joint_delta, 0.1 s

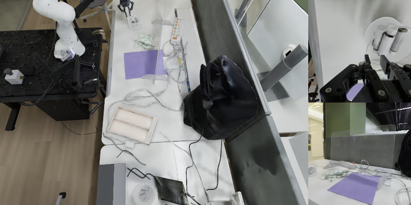R joints 63 24 -15 -124 -21 135 143, 395 332 110, 14 -37 -92, 98 21 7, 28. Camera 522 -1002 1092, 3 46 -89, 100 -6 1

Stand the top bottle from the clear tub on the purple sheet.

R511570493597508403540499
